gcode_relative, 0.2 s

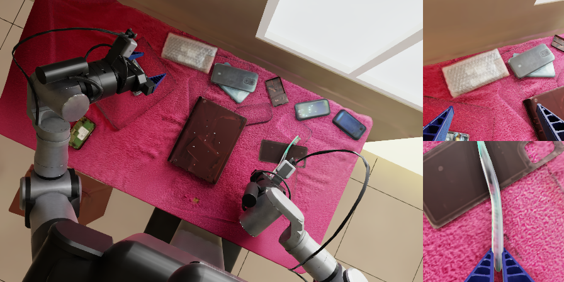R 287 -139 14, 35 -10 -93, -27 -96 0, 10. L 436 316 227, 66 -35 -67, -33 -93 16, 88. Camera 276 60 1075, 4 3 -100, 42 -91 -1

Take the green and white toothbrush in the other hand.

T1 G91 G1 X-0.5 Y1.0 Z0.0 A0.0 B0.0 C0.0 S0.0
T2 G91 G1 X-9.7 Y-29.1 Z-13.4 A-5.9 B10.3 C-6.9 S72.6
